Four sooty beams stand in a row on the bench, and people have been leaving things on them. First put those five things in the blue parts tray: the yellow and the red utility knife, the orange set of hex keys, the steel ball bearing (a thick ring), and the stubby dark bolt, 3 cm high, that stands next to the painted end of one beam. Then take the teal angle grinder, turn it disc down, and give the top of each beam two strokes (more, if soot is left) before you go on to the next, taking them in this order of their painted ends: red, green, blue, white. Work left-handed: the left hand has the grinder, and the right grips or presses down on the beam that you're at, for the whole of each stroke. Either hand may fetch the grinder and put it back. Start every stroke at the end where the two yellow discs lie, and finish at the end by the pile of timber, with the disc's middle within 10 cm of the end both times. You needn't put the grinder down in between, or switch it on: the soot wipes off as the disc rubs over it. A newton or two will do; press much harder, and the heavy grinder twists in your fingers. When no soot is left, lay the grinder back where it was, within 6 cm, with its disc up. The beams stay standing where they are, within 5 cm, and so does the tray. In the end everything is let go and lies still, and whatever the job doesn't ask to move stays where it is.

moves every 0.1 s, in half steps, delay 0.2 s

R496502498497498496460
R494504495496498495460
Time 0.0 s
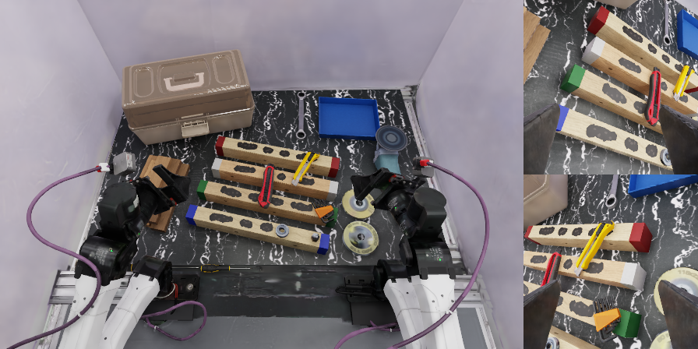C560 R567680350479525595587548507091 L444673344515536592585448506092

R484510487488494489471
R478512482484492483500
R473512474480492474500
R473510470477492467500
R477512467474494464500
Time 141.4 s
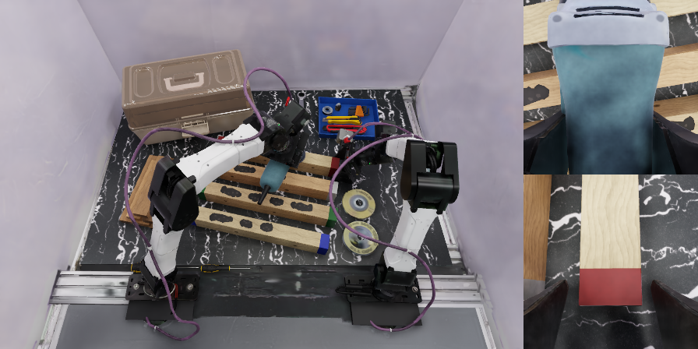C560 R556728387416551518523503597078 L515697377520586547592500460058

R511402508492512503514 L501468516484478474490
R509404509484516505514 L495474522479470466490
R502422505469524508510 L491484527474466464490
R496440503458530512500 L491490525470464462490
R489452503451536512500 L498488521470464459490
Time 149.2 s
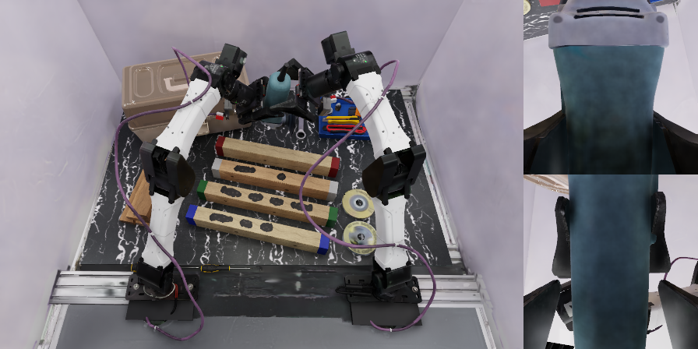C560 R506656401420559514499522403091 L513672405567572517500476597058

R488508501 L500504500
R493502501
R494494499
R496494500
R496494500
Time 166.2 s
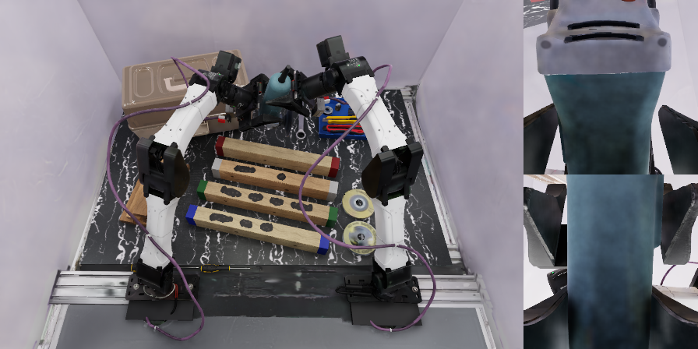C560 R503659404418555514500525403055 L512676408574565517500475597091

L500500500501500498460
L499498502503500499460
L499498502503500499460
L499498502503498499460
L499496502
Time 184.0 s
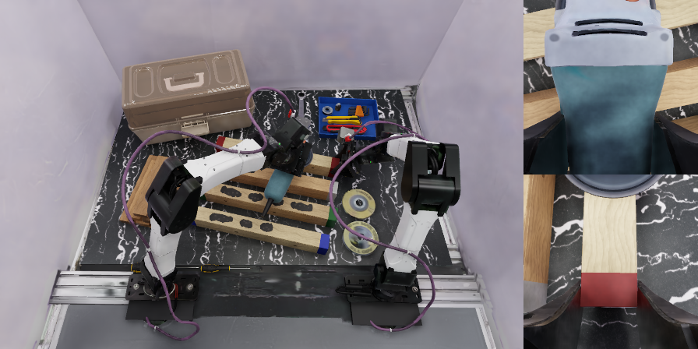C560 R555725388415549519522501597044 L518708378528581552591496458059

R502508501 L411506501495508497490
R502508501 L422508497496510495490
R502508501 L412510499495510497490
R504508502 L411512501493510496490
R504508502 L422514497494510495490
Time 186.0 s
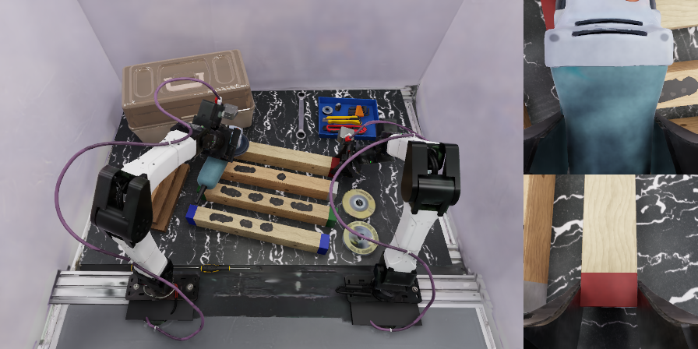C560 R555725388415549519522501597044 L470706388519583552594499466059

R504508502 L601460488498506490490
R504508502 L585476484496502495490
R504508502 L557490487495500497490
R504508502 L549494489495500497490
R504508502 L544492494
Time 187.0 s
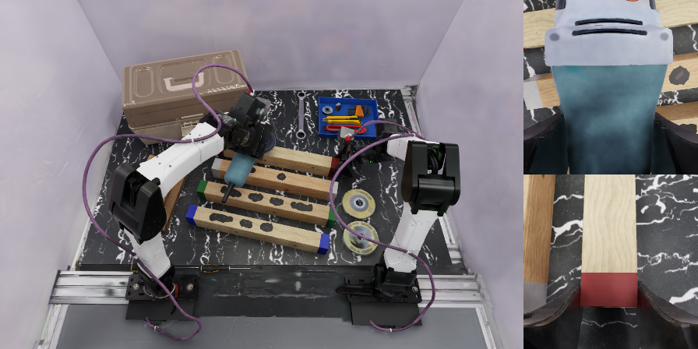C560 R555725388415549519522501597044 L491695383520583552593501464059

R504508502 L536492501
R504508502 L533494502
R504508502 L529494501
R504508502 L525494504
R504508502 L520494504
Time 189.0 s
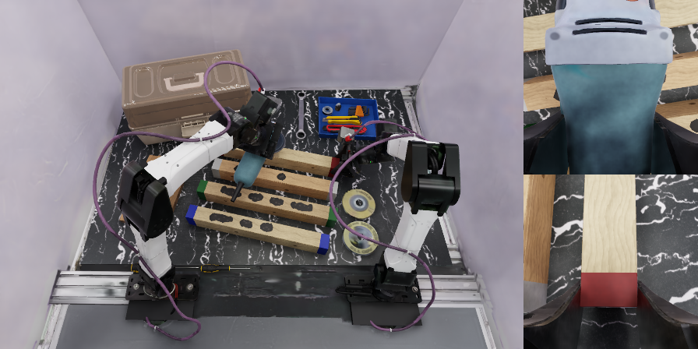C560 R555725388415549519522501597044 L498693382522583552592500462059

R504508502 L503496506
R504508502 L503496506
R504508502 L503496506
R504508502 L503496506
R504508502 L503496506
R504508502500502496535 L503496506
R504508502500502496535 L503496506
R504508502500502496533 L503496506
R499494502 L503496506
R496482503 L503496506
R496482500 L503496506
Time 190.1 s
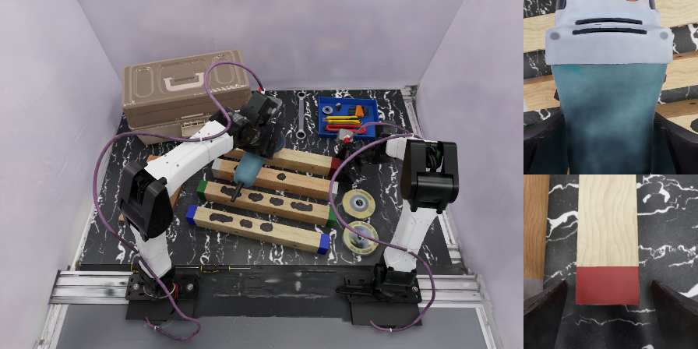C560 R556729388416552518523503597078 L498693382522583552592500462059

R496482498 L503496506
R499470497 L506496492502496496490
R502456496 L509496478
R506438489 L513496450501492498490
R508426480 L514496422501488498490
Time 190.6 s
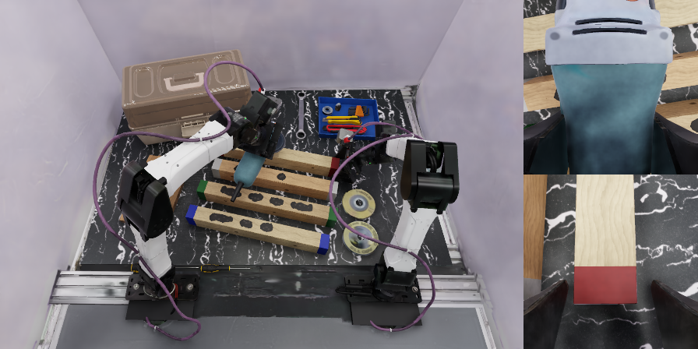C560 R556728388417552519524502597078 L498693382522583552592500462059

R508428480 L511486415502486496490
R505438464 L507472409503482495490
R501450451 L501464412505478494490
R497462437 L490466416506472497490
R490478416 L481478411504470500490
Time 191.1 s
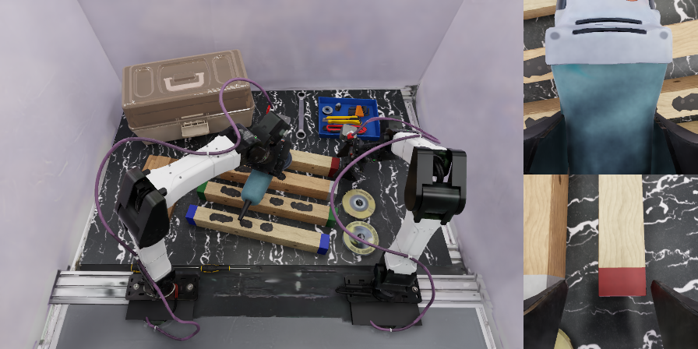C560 R556718384417552520524501597078 L504696368522584549592499461059

R487488409 L477490406502470505490
R483496408 L474500407500470509490
R481496411 L472504411499470511490
R481494416 L469504418501468512490
R479496419 L461504428502468513490
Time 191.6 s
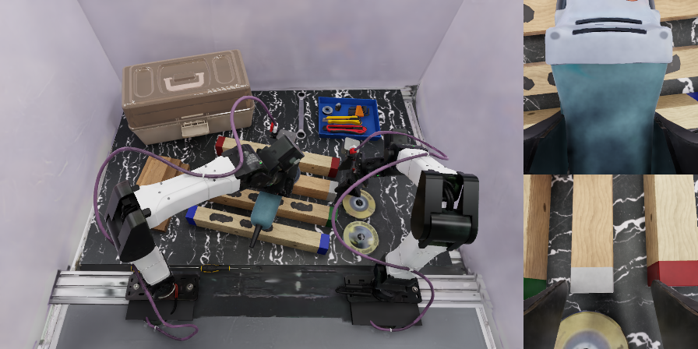C560 R555715368417552519524502597078 L509692350522583551595494468059

R483496446 L453500457506470514490
R486498454 L447500477508474515490
R487502459 L443498493510476516490
R488504453 L441498501512476520490
R488502458 L441500501512480520490
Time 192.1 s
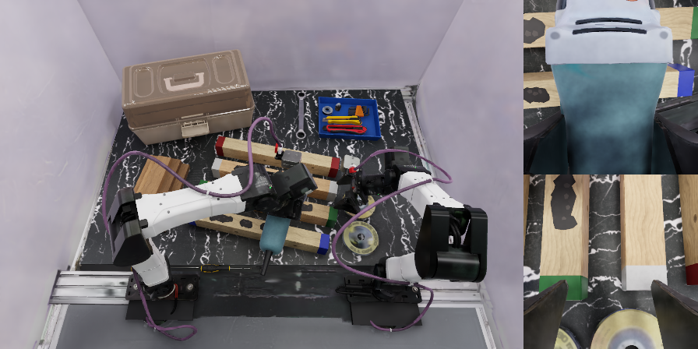C560 R552713355417551521524499597078 L513692335522585549596491473059

R490500468 L442500499511482522490
R492504473 L445500498509486521490
R492506476 L444500502509486521490
R494504477 L443498509511486522490
R494504477 L444498511512486520490
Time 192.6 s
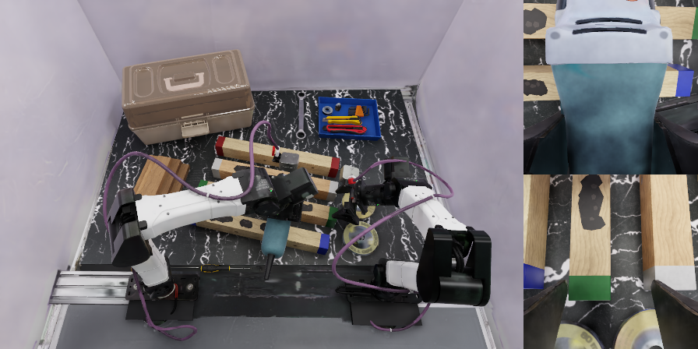C560 R550713348416551521523499597078 L513692334520585550597490478059

R494504477 L443498513511488522490
R493506478495498502500 L443498513511488522490
R496508482493498501500 L446498512511488522490
R498508487493500501500 L450498510510490519490
R497506489493500501500 L459500510510492516490
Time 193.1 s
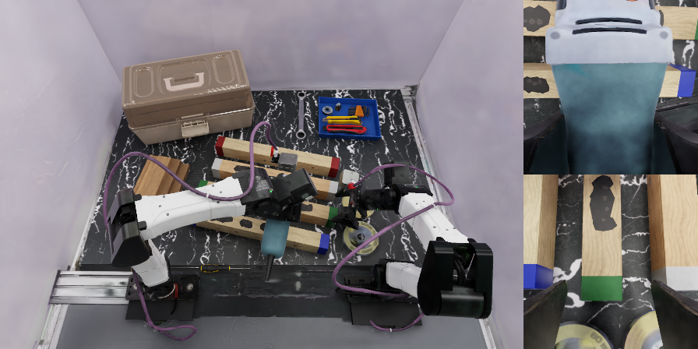C560 R550713345416550521523498597078 L511692334518585550598491480059

R497506489493500501500 L469502508509496514490
R497506492493498501500 L478504507505498512490
R499506493 L486510504502500510490
R499506493 L493512501501500507490
R498506495 L496510498
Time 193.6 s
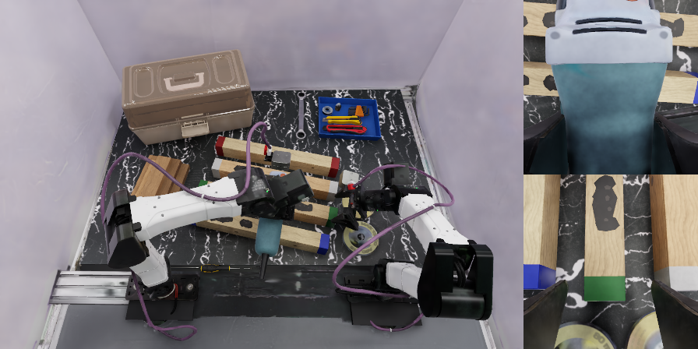C560 R549713344416550521524499597078 L507690335511583555599497484059

L500510500
L500510500
L500508500
R499496502 L499508502
R501496503 L500508500
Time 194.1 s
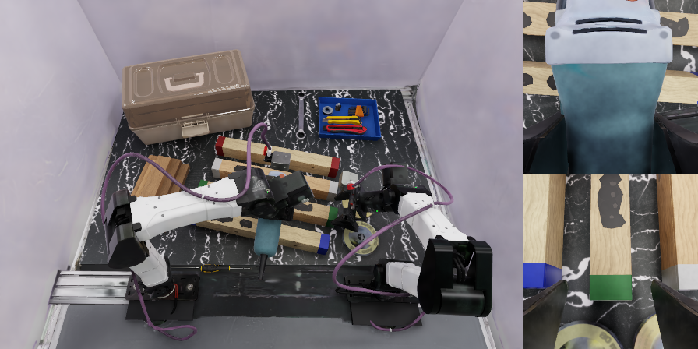C560 R549714343416551519523503597078 L506691335510583555599499484059

R501496503 L502506501
R500496504 L502506501
R500496504 L502506501
R500496504 L502504501
R500494504 L502504501
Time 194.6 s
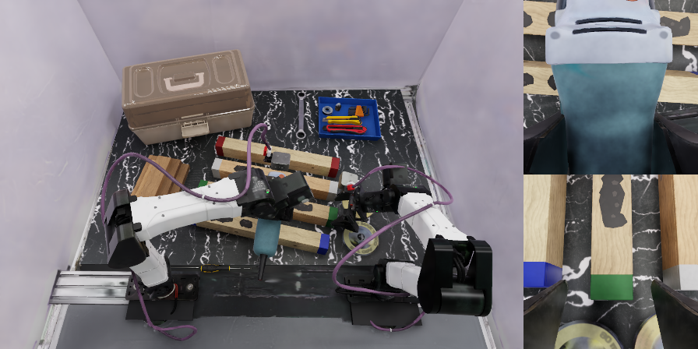C560 R549714343416551518523502597078 L506691335510583555599499484059

R500496504 L502504501
R500496504 L502504501
R500496504
R500496504
R500496504
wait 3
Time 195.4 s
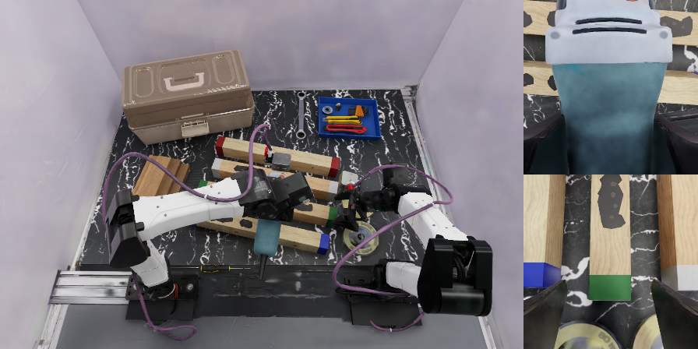C560 R549714343416551519523502597078 L506692335509583555599500484059

hold
R499512506504502500500 L529508493501504498490
R500526513509502500500 L555518486501506498490
R500530513509502500500 L560518484501508498490
R499546502 L583518480499508493490
R498556495 L597506483500508487490
R497550492 L584488490502504483490
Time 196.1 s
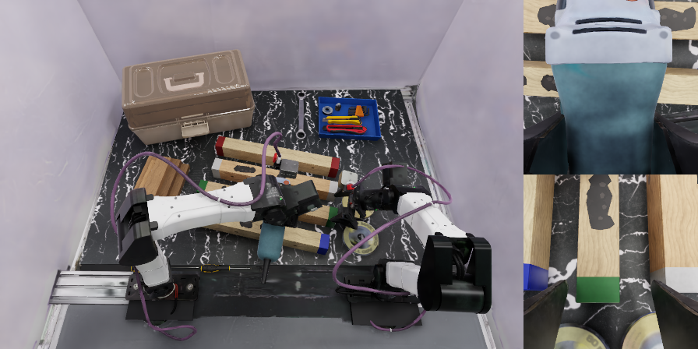C560 R550715346416550521523497597078 L509697333506584555598506480059

R498550487 L591488489502506483490
R499546486496500500500 L592494485501506485490
R498542483 L572492488500504491490
R497530480491500500500 L566494487500502491490
R498516478493500501500 L558490488500502491490
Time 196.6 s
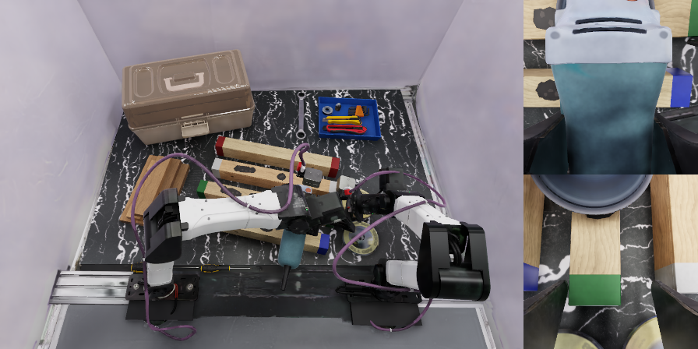C560 R550723346416550522523497597078 L524702330511583554597503475059

R497510480494500499500 L539480494500500491490
R497510480494500499500 L526474498500500491490
R499510481494500499460 L513468500501498489490
R499510481494500499460 L509466500501498489490
R499510481494500499460 L503474499501498489490
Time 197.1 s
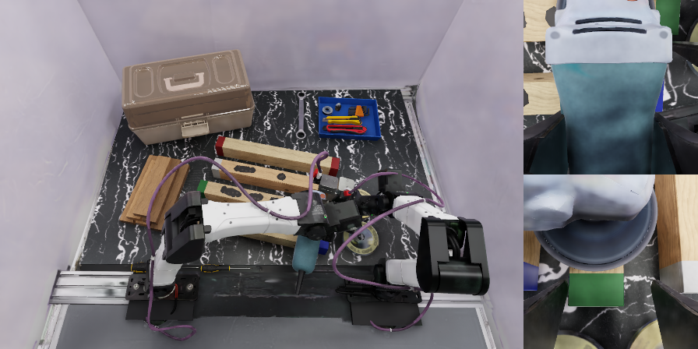C560 R549724346416550521523498597073 L532706328512583554596503473059

R500508487496500498460 L496482500501498489490
R500508487496500498460 L489490499499500488490
R500508487496500498460 L481496497498500487490
R499510488 L474496498496500491490
R499510488 L470498493494502495490
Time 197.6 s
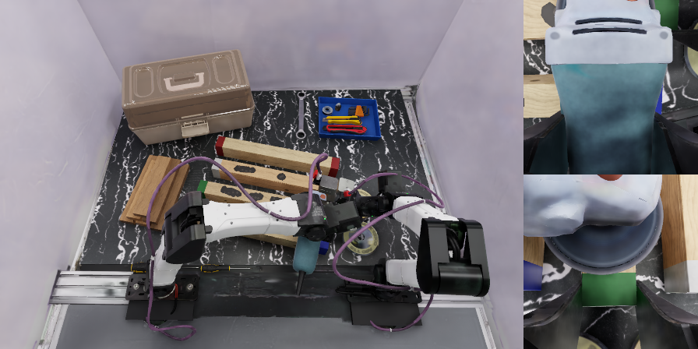C560 R549724345416550521523499597044 L533707328514583555596502474059

R501510489 L463498497492502498490
R501510489494500499490 L455500499490500502490
R501510489 L446498503491498504490
R500510491 L438498506490498506490
R500510491 L430498508492498507490
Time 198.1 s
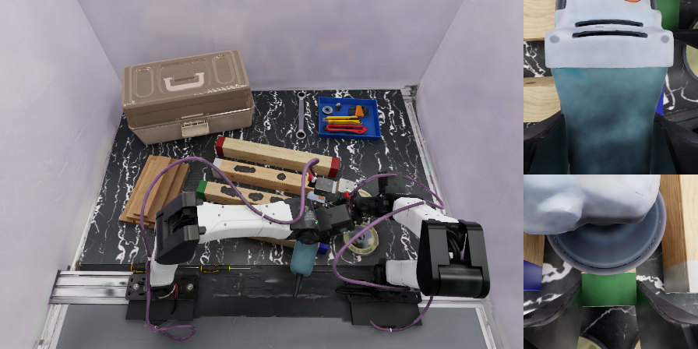C560 R549724345416550521523498597044 L532709328518581556596497474059

R500510491 L423498509491498509490
R500510491 L404504511488496510490
R500510491 L388508511488494510490
R500510491 L375512511488494510490
R500510491 L367514509485492510490
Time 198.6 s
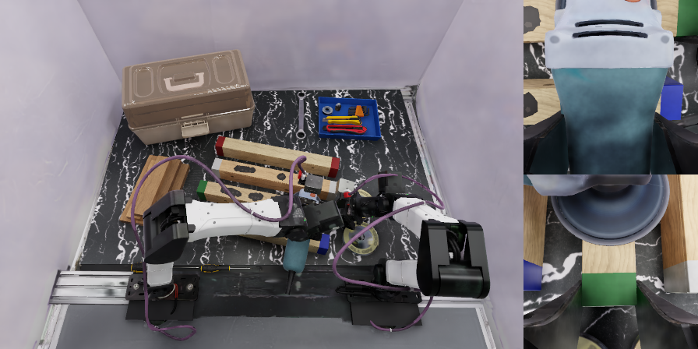C560 R549724345416550521523498597044 L525709331517581557597496476059

R500510491 L368518505483494511490
R500510491 L377522501479496509490
R500510491 L381524498480498508490
R500510491 L382526497480498508490
R500510491 L386528494480500508490
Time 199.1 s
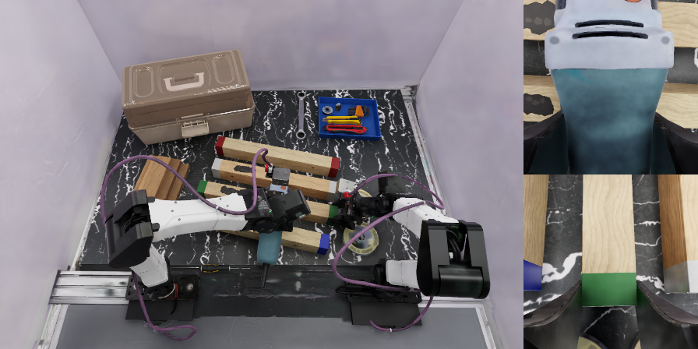C560 R549724345416550521523498597044 L506709336512581558599496484059

R500510491 L386530497478500507490
R500510491 L390530499479500505490
R500510491 L394530499480502503490
R500510491 L396530500481502501490
R500510491 L402528501483504498490
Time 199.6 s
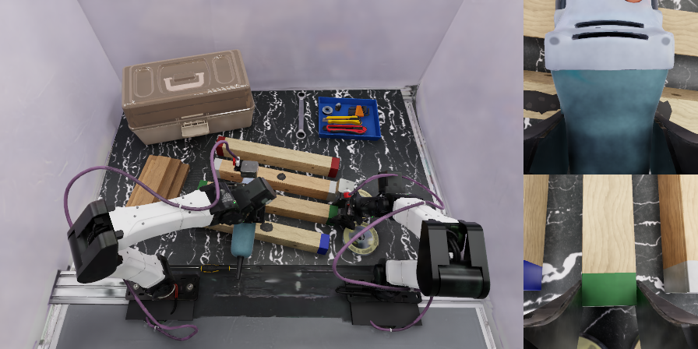C560 R549724345416550521523498597044 L487709341509581558599496491059

R500510491 L410526504484504496490
R500510491 L431528498484504496490
R500510491 L453528491484506496490
R500510491 L498500483486508497490
R500510491 L529474479488510498490
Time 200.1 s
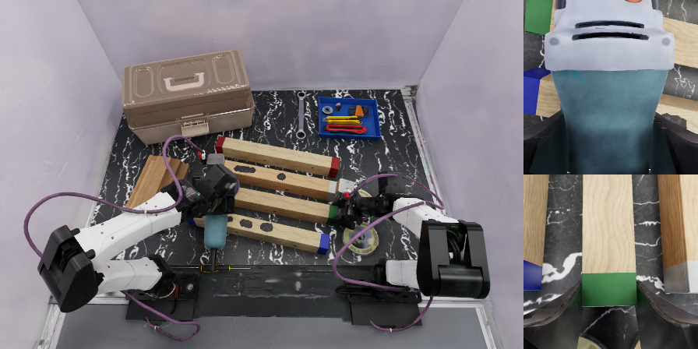C560 R549724345416550521523498597044 L468709346504581558600496499059

R500510491 L544456480488508501490
R500510491 L568446477491508500490
R500510491 L594442484497508494490
R500510491 L602444490502506488490
R500510491 L608454489503504486490
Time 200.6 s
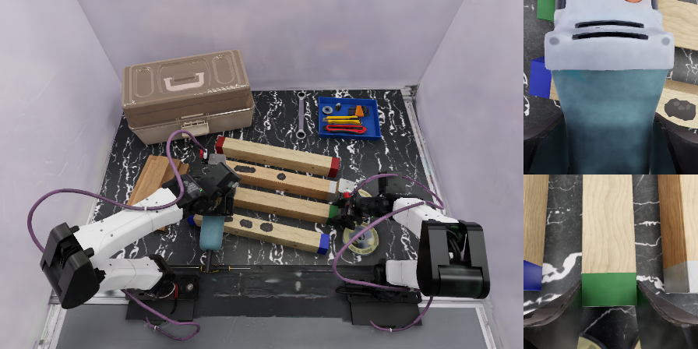C560 R549724345416550521523498597044 L468705343499584554600504496059

R500510491 L604466487502504488490
R500510491 L596476485501502494490
R502510492 L598480481501504494490
R500510491 L599480480501504494490
R500510491 L595478482502504492490
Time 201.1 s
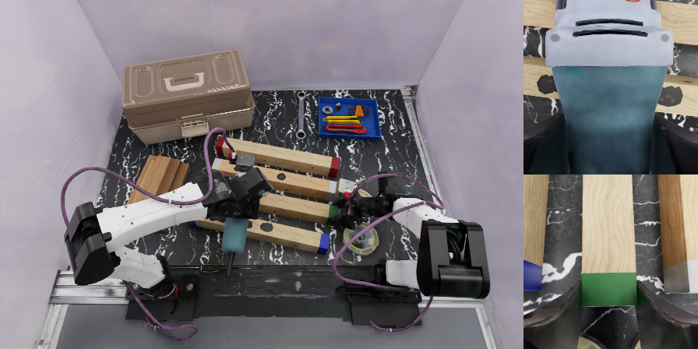C560 R549724345416550521523498597044 L485701339504584554599503489059

R500510491 L597474483502504492490
R500510491 L593474486504504493490
R500510491 L586474487503504495490
R500510491 L561476491503502495490
R500510491 L549476492
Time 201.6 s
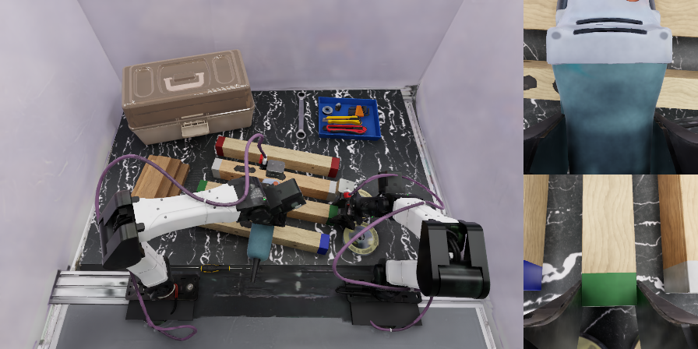C560 R549724345416550521523498597044 L501700335507584554599502483059

R500510491 L537476494502500496490
R500510491 L537476494
R500510491 L537476499503500495490
R500510491 L534476495503502495490
R500510491 L528476494503502495490
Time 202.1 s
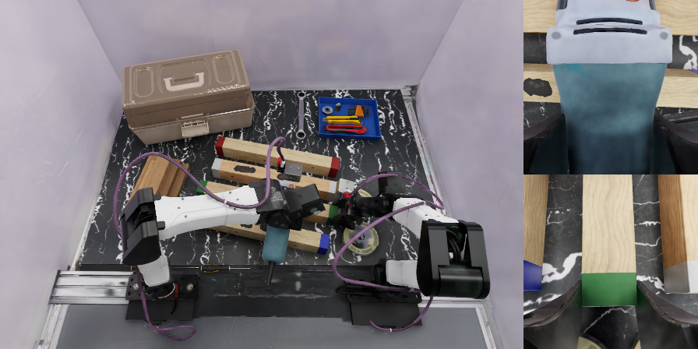C560 R549724345416550521523498597044 L512700333509584554598502480059

R500510491 L525474495503502495490
R500510491 L524474497
R500510491 L523474499
R500510491 L522474500503500495490
R500510491 L517474502503498495490
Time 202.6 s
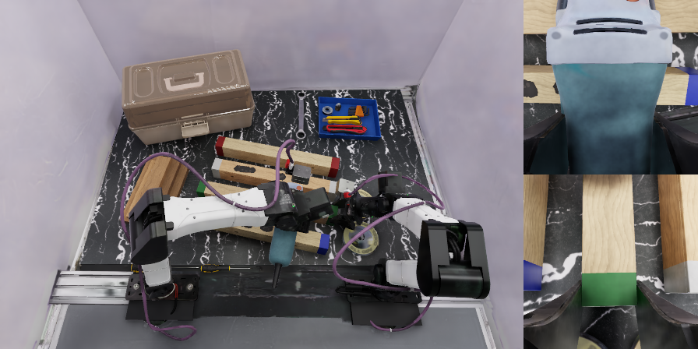C560 R549724345416550521523498597044 L517700331510583554598502478059

R500510491 L511474501
R500510491 L507474504
R500510491 L505474503
R500510491 L505476503
R500510491 L505476503
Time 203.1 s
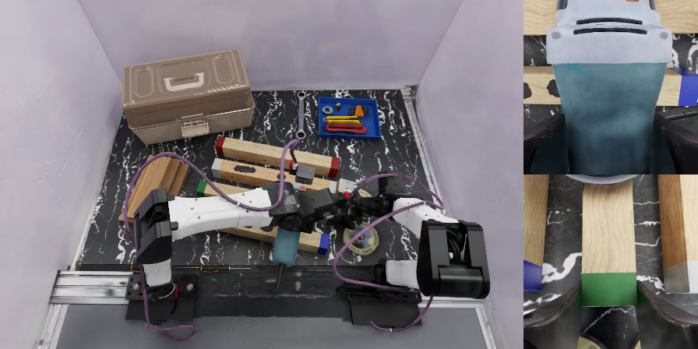C560 R549724345416550521523498597044 L519700331511583554598502478059

R500510491 L505476503501500494490
R500510491 L504482502
R502510492 L502490501
R500510491 L498494499
R500510491 L498494499
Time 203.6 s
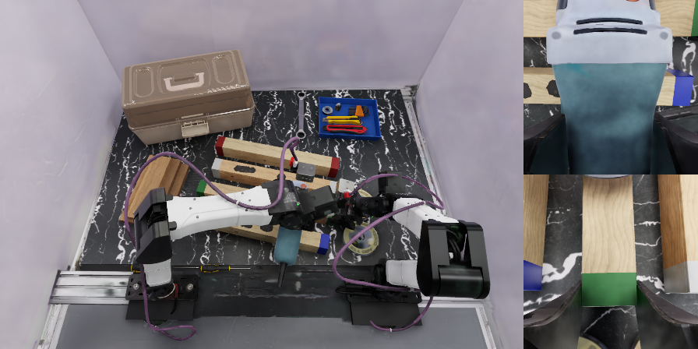C560 R549724345416550521523498597044 L520697331512583555598500478059

R500510491 L500494500
R500510491 L500494500
R500510491 L500494500
R500510491 L501496498
R500510491 L501496498
R500510491 L501496498
R502510492 L501496498
R500510491 L501496498
R500510491 L530502491499504497490
R500510491 L558510485499506497490
R500510491 L576514481500508496490
R500510491 L584526481499508497490
R500510491 L579542483
R502510492 L547556488498502504490
R500510491 L521558495497500501490
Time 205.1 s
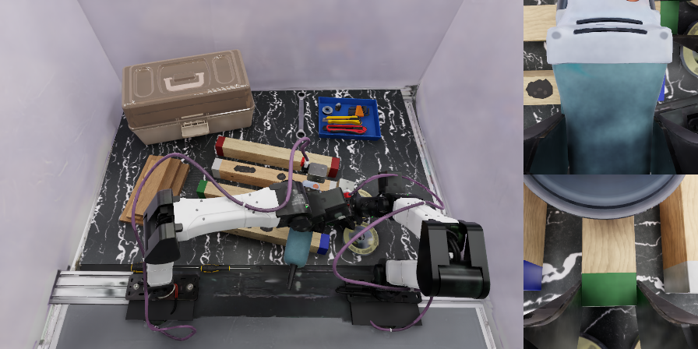C560 R549724345416550521523498597044 L528695329517582555597497474059

R500510491 L497554496
R502510492 L487556495496500500490
R502510492 L480552496492500503490
R502510492 L480540496492500503490
R500510491 L480522499492500498490
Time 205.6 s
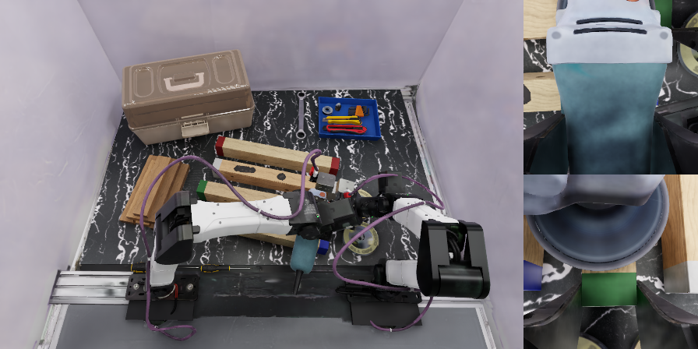C560 R549724345416550521523498597044 L531703327516583554596499473059

R500510491 L480516503492498494490
R502510492 L469516507493498496490
R502510492 L461516506492498498490
R500510491 L456514506493498501490
R500510491 L455516504493498501490
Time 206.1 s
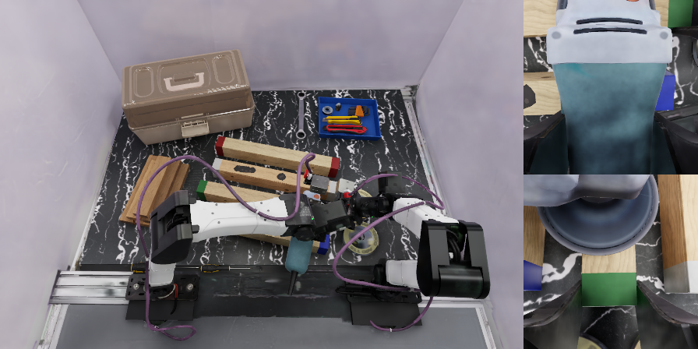C560 R549724345416550521523498597044 L528706328515583554597499474059

R500510491 L438520506491498500490
R502510492 L421524508491496500490
R500510491 L407526510490494502490
R500510491 L398530510488494505490
R500510491 L399534508486494504490
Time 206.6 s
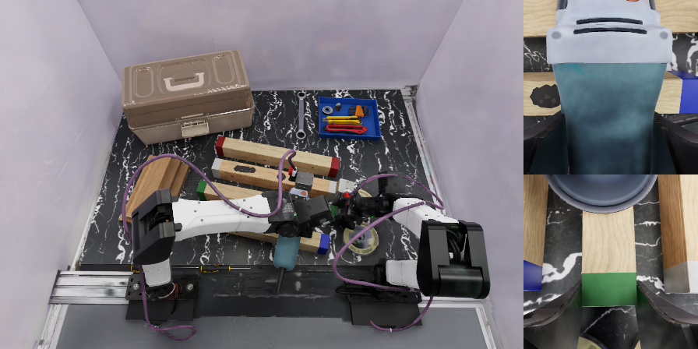C560 R549724345416550521523498597044 L518707331515582555597498477059

R502510492 L406540503486496501490
R500510491 L409542502484496501490
R500510491 L410544503484498501490
R502510492 L412546504483498502490
R500510491 L413548506485498503490
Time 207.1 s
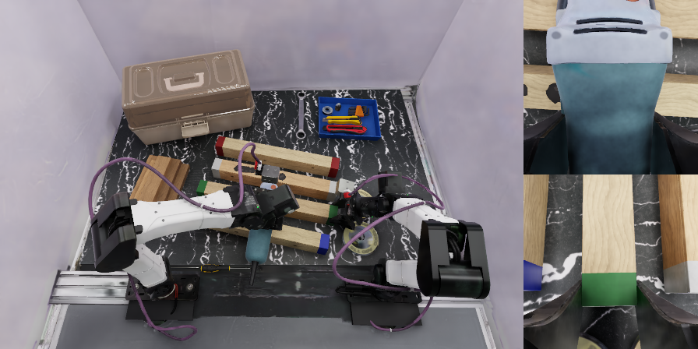C560 R549724345416550521523498597044 L500706335511583555599498484059

R500510491 L413548506486500501490
R502510492 L418550506484500501490
R502510492 L418548509485500499490
R500510491 L423546514484502496490
R500510491 L429544515485502494490
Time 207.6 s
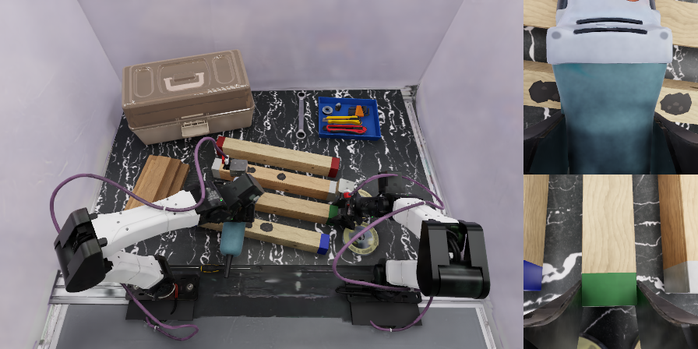C560 R549724344416550521523498597044 L480707340508583556600496492059

R500510491 L451544508485504494490
R502510492 L470546500485506494490
R502510492 L512516499489508494490
R502510492 L539488503492506494490
R502510492 L551476506494504495490
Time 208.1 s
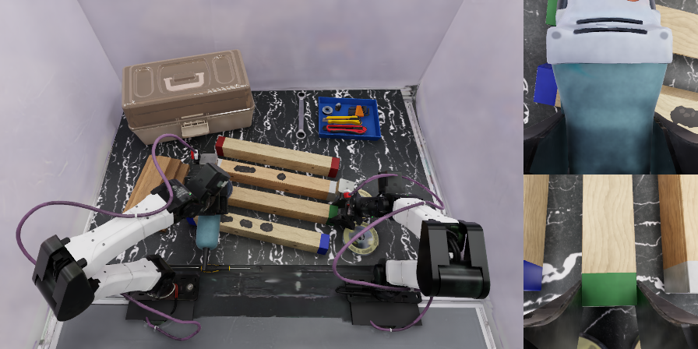C560 R549724344416550521523498597044 L463707345502582557600497500059

R502510492 L571460499495504497490
R500510491 L591456498497504496490
R502510492 L591466498
R502510492494500499535 L589482477496502495490
R502510492494500499535 L576496459494502499490
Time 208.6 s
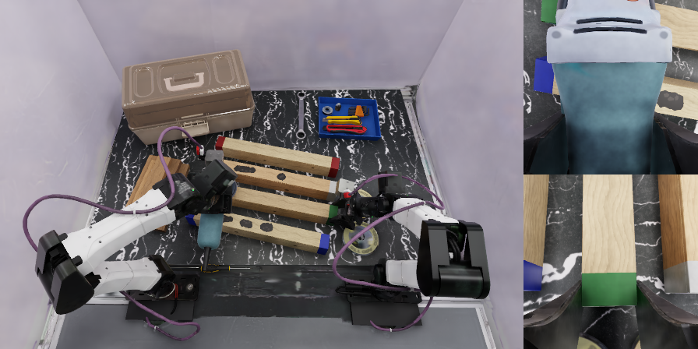C560 R549724344416550521523498597044 L469699342504582557600499495059

R502510492494500499533 L558508454494500503490
R508476506 L559510443493502505490
R513446514507500499500 L562508442495500506490
R516432517509500500500 L556506453499500506490
R509424505511500497500 L561506448499500506490
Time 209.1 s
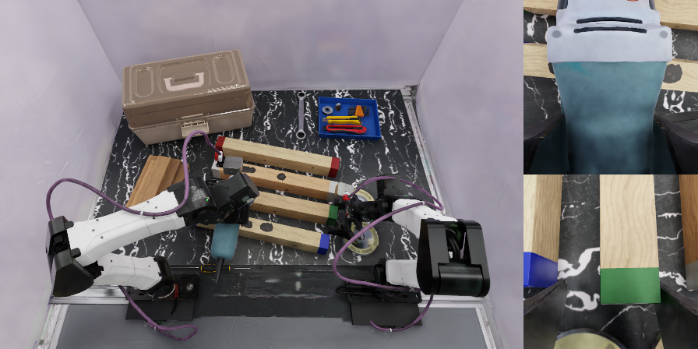C560 R549726340416551517523505597078 L480694332510583556599497487059

R499428486508500493500 L560506446499500506490
R494438477506500492500 L549510454499500511490
R481452463503502486500 L549512454501500512490
R473470452497502485500 L545514458501500512490
R471482453496506482500 L540514462502500513490
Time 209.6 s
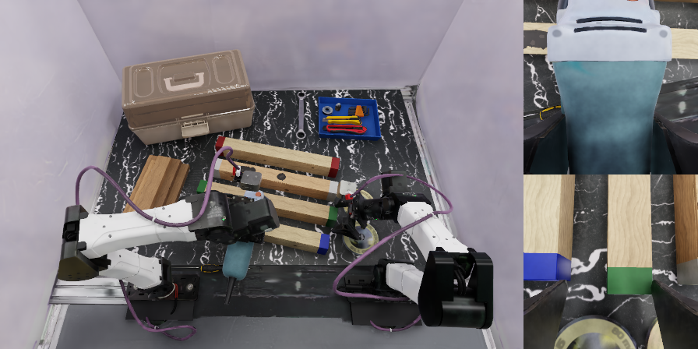C560 R549717337418554518521501598078 L491690320516583554598495480059

R481496458492510485500 L534518470502500513490
R487504468490514485500 L519522485504496514490
R492504480493514487500 L507524499503494515490
R492500489496514491500 L498528508504492518490
R494496495499512493500 L497528510504494518490
